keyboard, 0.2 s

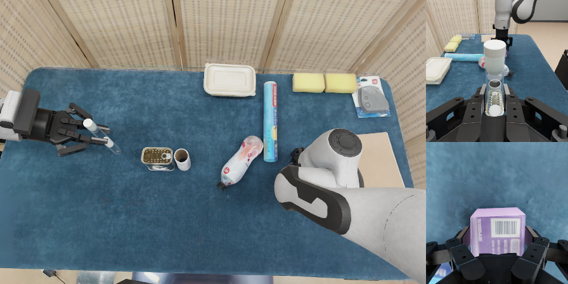R 283 838 186, 0 100 0, 18 0 -98, 74. L -268 606 236, 90 43 -2, -2 -1 -100, 21. Camera 868, 1 94 34, 100 -1 0

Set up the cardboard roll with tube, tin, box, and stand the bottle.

R> x41 L> x21
